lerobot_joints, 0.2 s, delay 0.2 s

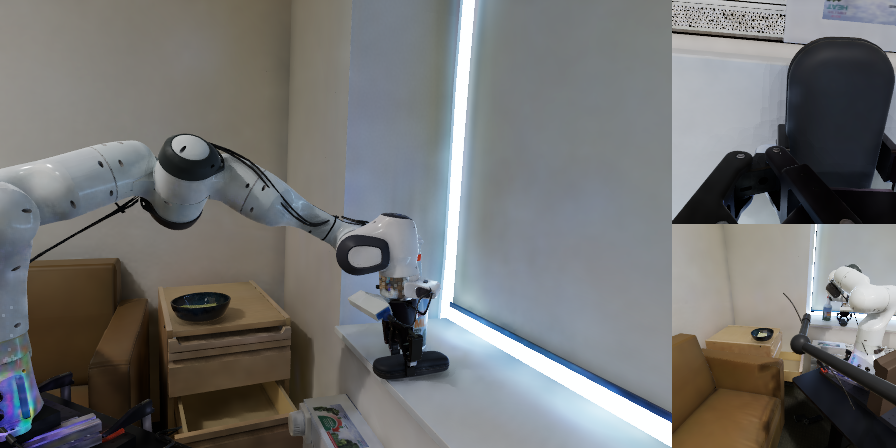R joints -11 72 -48 -69 54 123 -24, 578 -509 67, 6 -7 -100, 67 75 -1, 61. Camera -379 -817 498, 89 45 -11, 46 -89 3
{"j1.pos": -11.0, "j2.pos": 71.5, "j3.pos": -47.8, "j4.pos": -68.8, "j5.pos": 54.3, "j6.pos": 123.4, "j7.pos": -23.8, "grip.pos": 68}

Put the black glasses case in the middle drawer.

{"j1.pos": -11.8, "j2.pos": 72.0, "j3.pos": -47.3, "j4.pos": -67.8, "j5.pos": 55.1, "j6.pos": 123.8, "j7.pos": -24.2, "grip.pos": 24}
